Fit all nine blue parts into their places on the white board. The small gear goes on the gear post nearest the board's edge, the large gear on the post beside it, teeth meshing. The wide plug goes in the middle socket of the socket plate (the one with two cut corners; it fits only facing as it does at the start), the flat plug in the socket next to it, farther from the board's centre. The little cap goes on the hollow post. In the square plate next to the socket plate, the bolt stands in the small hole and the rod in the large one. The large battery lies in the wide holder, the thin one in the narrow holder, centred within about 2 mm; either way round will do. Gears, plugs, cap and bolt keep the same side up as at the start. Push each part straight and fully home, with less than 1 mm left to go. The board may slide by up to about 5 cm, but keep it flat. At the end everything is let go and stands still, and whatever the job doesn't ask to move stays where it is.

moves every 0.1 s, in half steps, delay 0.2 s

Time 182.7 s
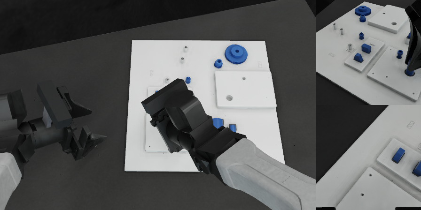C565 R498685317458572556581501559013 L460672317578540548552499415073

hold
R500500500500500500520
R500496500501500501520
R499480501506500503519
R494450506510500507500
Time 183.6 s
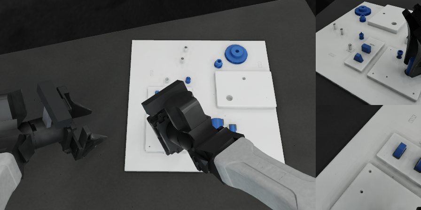C565 R498687317459573555581501559032 L460672317578540548552499415073

R493366507528500520500
R496374504528500520500
R517392520522504515500
R536406535518508513500
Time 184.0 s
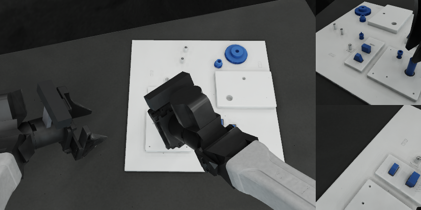C565 R497675318455565561580501559032 L460672317578540548552499415073

R556430552514512509508
R564446558513514504508
R553454552511510503500
R549466550510510502500
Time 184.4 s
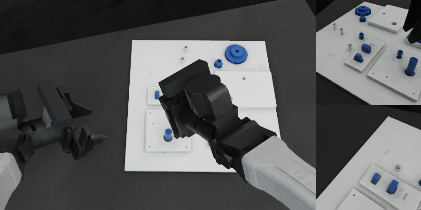C565 R504669324457562565584502554039 L460672317578540548552499415073

R549480550508510500500
R556492555506512500500
R539488540508508500500
R540478545510508502508
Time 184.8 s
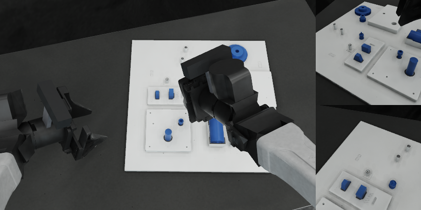C565 R514669332462562569589502546040 L460672317578540548552499415073

R540472550513510502508
R550472563514514503500
R540470553516510502500
R542468554516512502500
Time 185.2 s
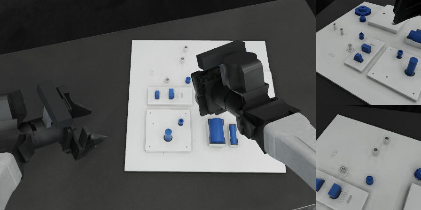C565 R523673338468564570592502540048 L460672317578540548552499415073

R541460560518512502500
R550458572521514502500
R564462577521518502500
R565466576520518500500
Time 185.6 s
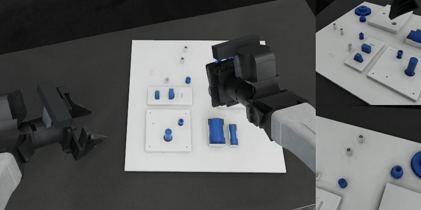C565 R531676344474565571595502532047 L460672317578540548552499415073

R554466570520516500500
R541464566520514500500
R533462560520514500500
R526460556520512500500
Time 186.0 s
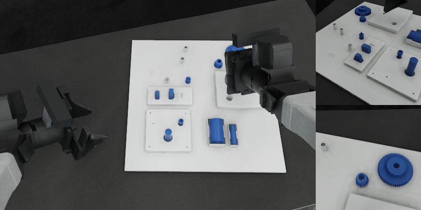C565 R542679352481565573597502522047 L460672317578540548552499415073

R523458550520512500500
R519456543520510500500
R515456541520510500500
R512456541520510500500
